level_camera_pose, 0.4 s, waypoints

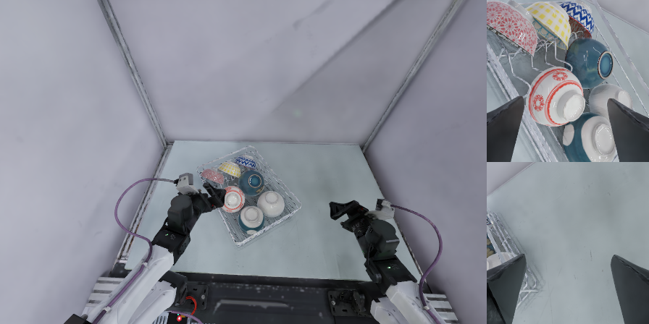R 359 674 344, 6 23 97, 85 49 -17, 84. L -117 642 395, 28 24 93, 83 -54 -11, 84. Camera 830, -1 76 65, 100 1 0
R590668336506523597585549483084 L471660349528524593583446489084

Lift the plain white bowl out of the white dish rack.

L492657356542555572591477466084
